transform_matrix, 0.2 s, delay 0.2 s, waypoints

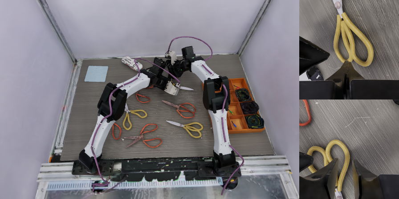R 544 -93 56, 32 67 -67, 85 -51 -10, 22. L 484 -61 52, 28 -56 -78, -71 42 -56, 0. Camera -169 -4 955, 51 3 -86, 2 -100 -3
right matrix: 0.413 0.854 0.316 0.544 0.542 -0.510 0.668 -0.093 0.732 -0.105 -0.673 0.056; gripper: 0.022
left matrix: -0.642 -0.713 0.281 0.484 -0.712 0.420 -0.563 -0.061 0.284 -0.561 -0.777 0.052; gripper: 0.000

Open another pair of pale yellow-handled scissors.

right matrix: 0.407 0.856 0.319 0.544 0.537 -0.507 0.674 -0.093 0.738 -0.103 -0.666 0.045; gripper: 0.023
left matrix: -0.633 -0.721 0.282 0.484 -0.719 0.411 -0.561 -0.060 0.289 -0.558 -0.778 0.042
